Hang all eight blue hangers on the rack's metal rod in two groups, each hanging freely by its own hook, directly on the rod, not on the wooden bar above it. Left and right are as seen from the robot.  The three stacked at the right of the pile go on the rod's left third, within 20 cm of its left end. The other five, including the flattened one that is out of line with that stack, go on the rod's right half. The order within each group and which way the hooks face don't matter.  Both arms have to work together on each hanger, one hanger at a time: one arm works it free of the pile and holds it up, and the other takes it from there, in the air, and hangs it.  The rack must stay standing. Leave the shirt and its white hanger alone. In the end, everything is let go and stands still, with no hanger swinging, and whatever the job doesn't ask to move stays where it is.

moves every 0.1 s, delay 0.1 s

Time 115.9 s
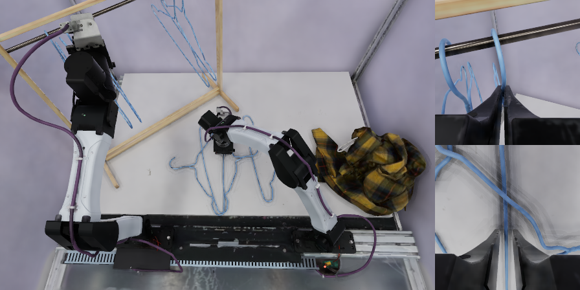C561 R499740375502593536600499497017 L413615394465483592592511537003

hold
hold
hold
R499499500501500501492 L501499500500501500518
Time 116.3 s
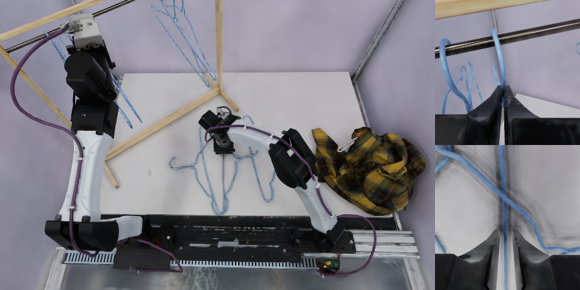C561 R498740374501594535600499497017 L413615394465483592592511537003

R499499500501500501492 L501499500500501500518
R499499500501500501495 L501500500500501500516
R499497500
R499497500
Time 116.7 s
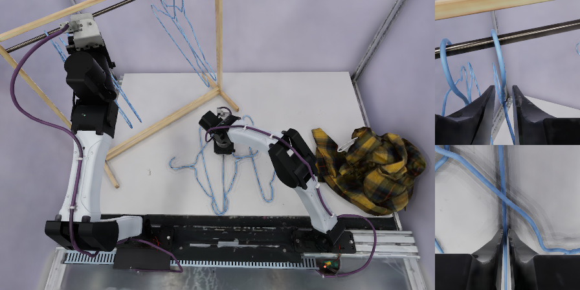C561 R499741374501594535600500497009 L413615394465483592592511537020

R499497500
R499497500
R499497500501500500491 L502501494
R499497500500500500491 L504502488
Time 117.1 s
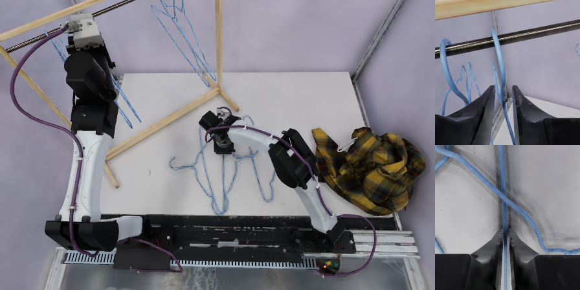C561 R498741374501593536600500497004 L413615394465483592592510537020

R499497500 L507504480
R500497500 L510507472
R500498500 L511511469
R499497500 L510514471
